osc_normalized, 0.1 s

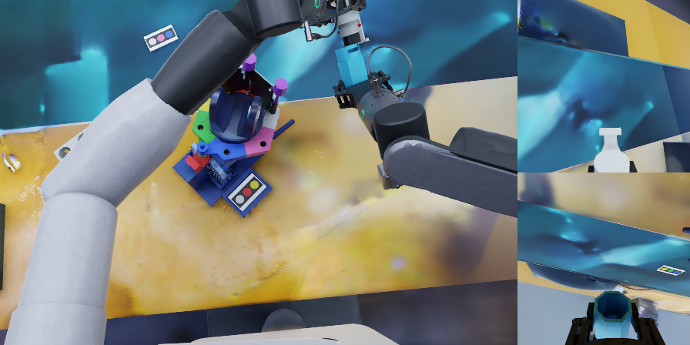R 468 -177 196, 69 -1 -72, -15 98 -15, 42. L 570 -161 255, 39 -53 -75, -9 -84 54, 42. Camera 151 -13 854, 25 3 -97, -9 -99 -6

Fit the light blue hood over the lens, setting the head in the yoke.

[-0.003, -0.006, 0.003, 0.000, 0.000, 0.000, 1.00, 0.001, -0.002, 0.000, 0.000, 0.000, 0.000, 1.00]
